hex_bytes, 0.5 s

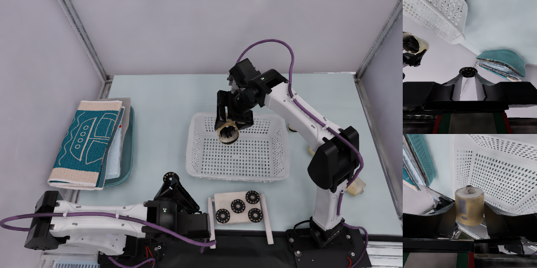R 34 756 505, -46 86 20, 89 45 12, 63. L -132 759 311, 2 64 76, -80 47 -38, 33. Camera 959, -5 84 53, 100 6 0

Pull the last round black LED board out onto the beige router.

886ABF6F175580C79CC0792876286375396A8E9FF9
